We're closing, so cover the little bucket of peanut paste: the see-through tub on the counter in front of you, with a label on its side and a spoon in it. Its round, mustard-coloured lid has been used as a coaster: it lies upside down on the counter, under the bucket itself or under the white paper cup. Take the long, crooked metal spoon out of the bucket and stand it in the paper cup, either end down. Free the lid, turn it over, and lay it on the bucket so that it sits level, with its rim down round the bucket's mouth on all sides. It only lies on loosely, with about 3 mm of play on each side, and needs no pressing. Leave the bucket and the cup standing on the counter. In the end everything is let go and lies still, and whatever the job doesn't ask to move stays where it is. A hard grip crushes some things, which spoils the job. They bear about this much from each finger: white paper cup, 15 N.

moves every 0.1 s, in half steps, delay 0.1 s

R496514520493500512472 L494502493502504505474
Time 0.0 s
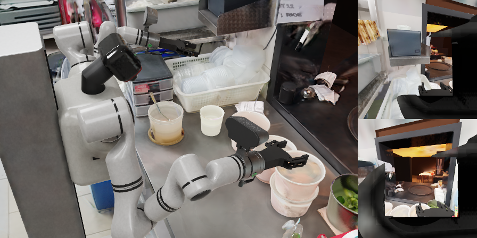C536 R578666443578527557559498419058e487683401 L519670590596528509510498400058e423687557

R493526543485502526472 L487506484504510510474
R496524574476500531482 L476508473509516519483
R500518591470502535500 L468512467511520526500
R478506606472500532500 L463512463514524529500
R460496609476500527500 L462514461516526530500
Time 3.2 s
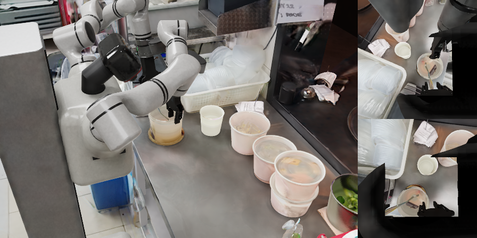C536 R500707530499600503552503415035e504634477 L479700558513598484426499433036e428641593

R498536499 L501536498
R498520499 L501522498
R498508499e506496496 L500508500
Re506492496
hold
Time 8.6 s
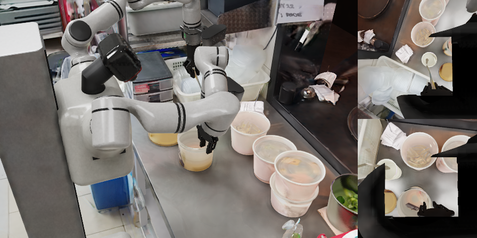C536 R525707495498600503552504415030e528638441 L519686565507599513428514433015e467614578

R493430449 L515566485
R487444427 L510550487
R488464430 L505526493
R493474448e509466452 L501510498
R496488472e506470470
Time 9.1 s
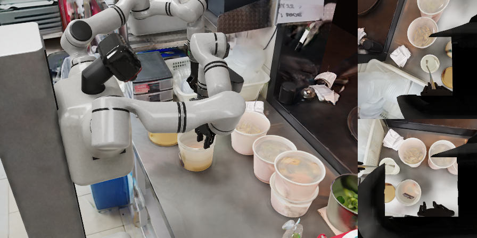C536 R522694482498600503552504415030e530632433 L521697562507599513427514433015e470620577

R505496489
hold
hold
hold
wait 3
R506494492514506503500 L500500500500500500522
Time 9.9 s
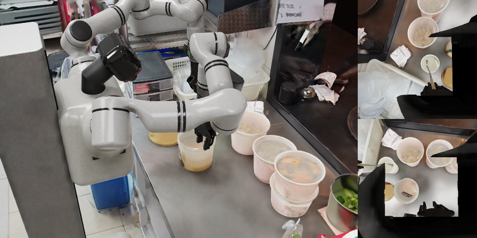C536 R522693480499600503552503415030e530631425 L521697562507599513427514433015e470621577

R511488485529512508500 L500500500500500500522
R517486475544518509500 L500500500500500500518
R518484473552520511500
R518488471553524513500 L495470496
R514490471555526514500 L490440492500498500500
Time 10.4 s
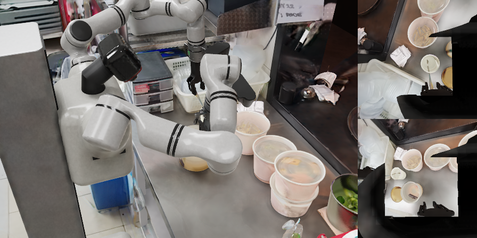C536 R525688477494590543540541418030e522642401 L520695562506599513427513433035e469620577

R509492473556526517500 L469452487496470500500
R505494478558526517500 L441480485491444501500
R500494485560526516500 L425506487488436502500
R495494487560526516500 L426518491488436502500
R493496491561526519500 L427544494488438502500
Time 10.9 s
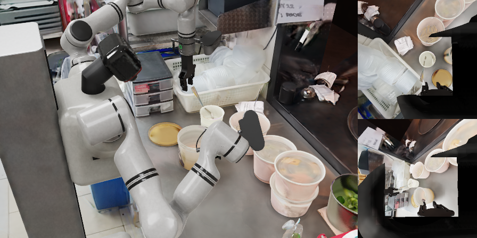C536 R527686472498556583520581446030e492666382 L507691558502600507465507407035e464619581

R492496494563524520500 L427564494488440502500e446548541
R488498497564524518500 L440588499490458503500e453564535
R485498500562524517500 L456604506495474502500
R487498501549518513500 L471606503497484501500
R490498503537514511500 L477604503497492501500
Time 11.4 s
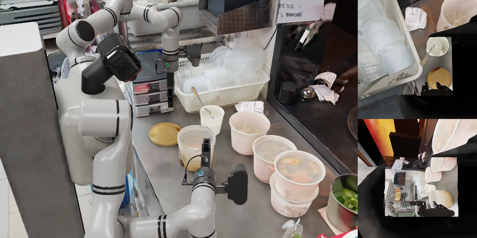C536 R524685471512508599503600491030e464682392 L494713558500600502499502400035e453630588

R495496502519508506500 L485580500497496501500
R497498503507502503500e491496496 L487556501498496499500
Re499494487 L496526498
R502502496 L494508498e496516498
L501500498e501510498
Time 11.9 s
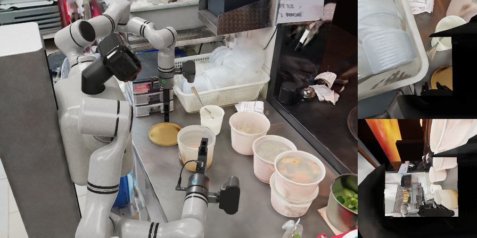C536 R523685472514500599500600500030e459684395 L492725559501600500502500400035e450638589

hold
hold
hold
hold
hold
L499514502500500500476
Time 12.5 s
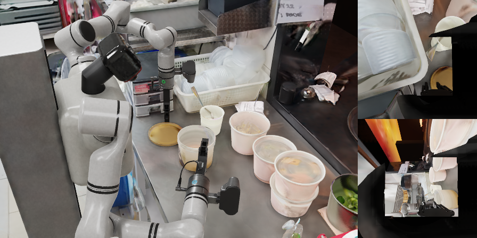C536 R523685472515500599500600500030e459684395 L492725559500600500502500400035e450640589

L497528503500500500476
L495534502499500502485
L498530499
L501518498
L501506498
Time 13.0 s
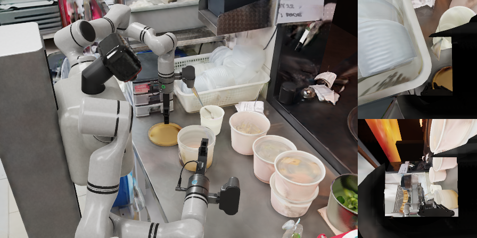C536 R523685472515500599500600500030e459684395 L491732559500600500502500400012e449643589

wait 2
L500504500
L500508500
L500508500
L499508502
L499508502
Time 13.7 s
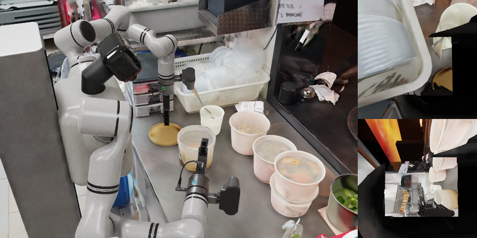C536 R523685472515500599500600500030e459684395 L491733559500600500502500400012e449644588

L500510500
L500500500
L500500500
L500492500
L498492499
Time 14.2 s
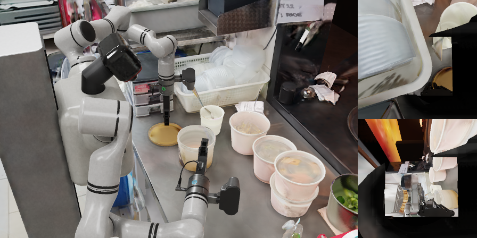C536 R523685472515500599500600500030e459684395 L491733559500600500502500400011e449644588

L500494500
hold
hold
hold
L499498502500500500488
L499498502500500500488
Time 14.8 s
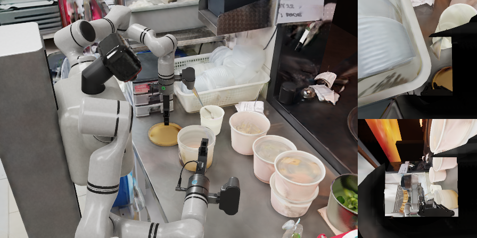C536 R523685472515500599500600500030e459684395 L491732559500600500502500400005e449643588

L500500500500500500495
hold
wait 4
L501484498
L502468496
L506432496
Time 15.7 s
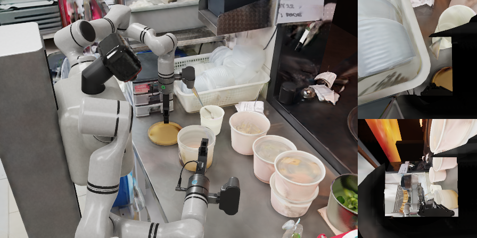C536 R523685472515500599500600500030e459684395 L491729558500600500502500400003e450640588

L509404495
L514384493
Re499492487 L513376490
R498500506e496492488 L528384473
R497502507 L542394457e564454461
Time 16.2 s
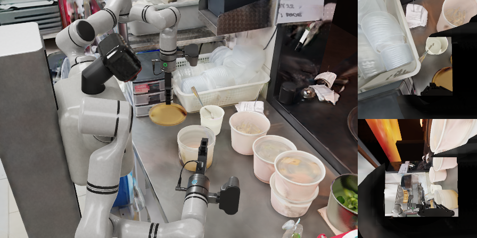C536 R523685472515500599500600500030e458684395 L495702555499600500503500400003e457628585

R483500536 L560420427e584468442
R470498561 L570446410
R461496579 L571464406
R462498582e462502525 L566470413
R472498564e472494506 L547480437
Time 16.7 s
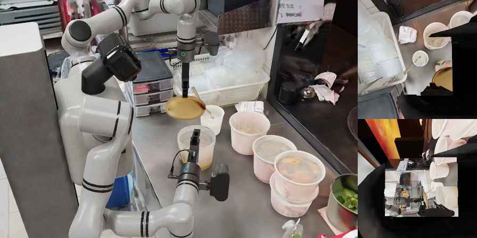C536 R515685487514500599500600500030e453685400 L512687535500600500503500400003e474620572

R481500540 L532486455
R492500518 L514496482
R497498507e499498493 L505500493
hold
hold
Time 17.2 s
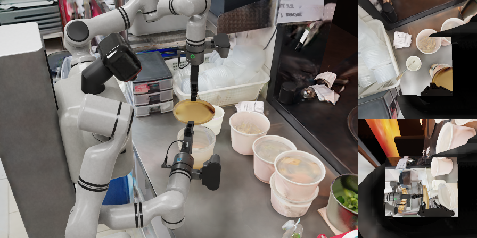C536 R513685492515500599500600500030e449684401 L516686529500600500502500400003e480618563

hold
hold
hold
hold
hold
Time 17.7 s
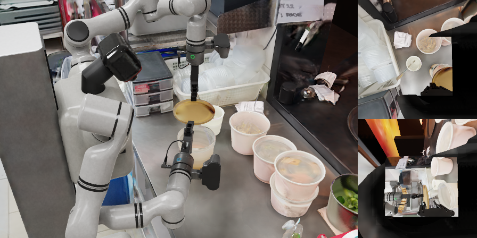C536 R513685492515500599500600500030e450684400 L516686529500600500502500400003e480618563

R500498515
R500498530502500501500
R502498533
R503498529e517496481
R504498517e515494474
hold
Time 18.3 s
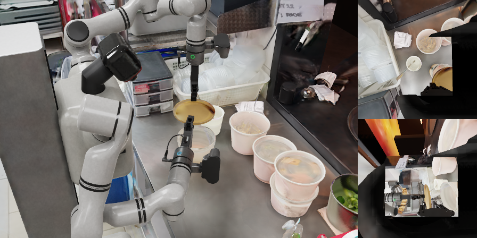C536 R513684499515499599500600501030e451685400 L516686529500600500502500400003e480618563

hold
hold
R500502500499500502470
R500502500499500502470
R500500500500500500482
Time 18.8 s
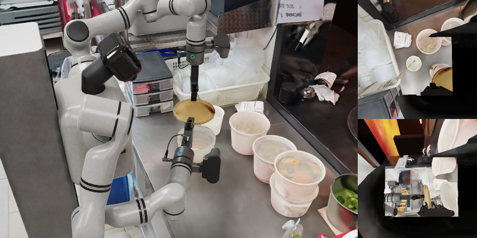C536 R514685499515500599499600501008e452684399 L516686529500600500502500400003e480618563

R500498500500500500493
R500498500500500500493
R500498500500500500493
R500498500
R500500500
R500500500
hold
L500498500500500500514
L500498500500500500514
L500500500500500500511
hold
